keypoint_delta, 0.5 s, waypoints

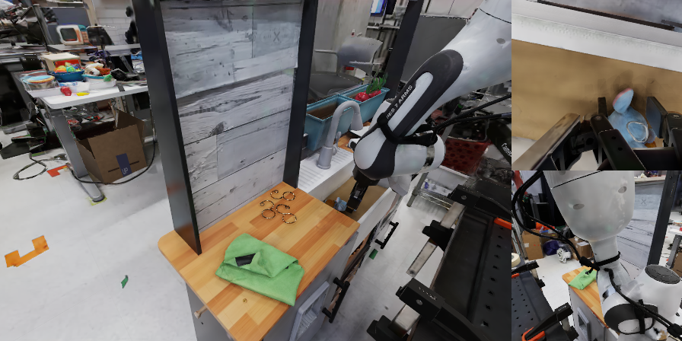R 324 510 583, -3 99 11, -55 7 -83, 43. Camera 449, 2 56 83, 100 -4 0

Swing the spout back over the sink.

R503467498497501497502501504
